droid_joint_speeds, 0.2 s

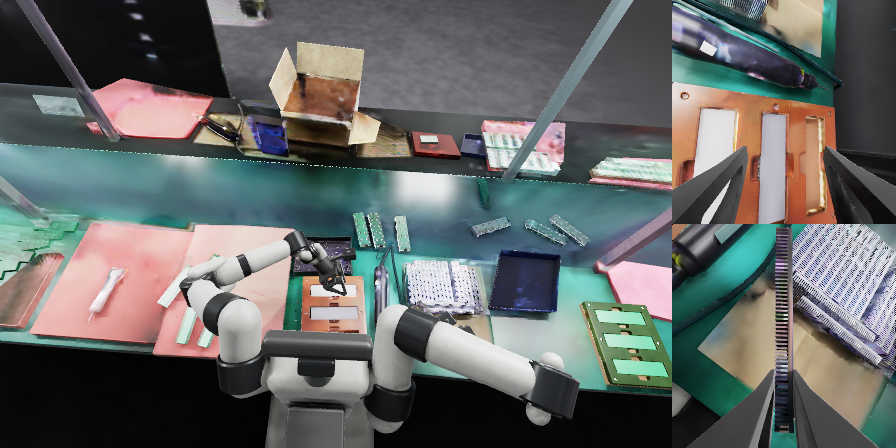R joints -42 114 -97 -118 32 -18 0, 187 -383 136, 56 18 -81, 57 -79 22, 14. L joints -42 35 -59 -110 38 55 -49, 324 -54 151, -36 -62 -70, -87 -7 50, 62. Camera -154 -23 1235, 56 0 -83, 4 -100 3

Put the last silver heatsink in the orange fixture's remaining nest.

[-0.15, -0.05, 0.13, -0.22, -0.90, 0.12, -0.01, 0.86, -0.15, -0.31, 0.28, 0.63, 0.23, 0.15, -0.72, 0.31]
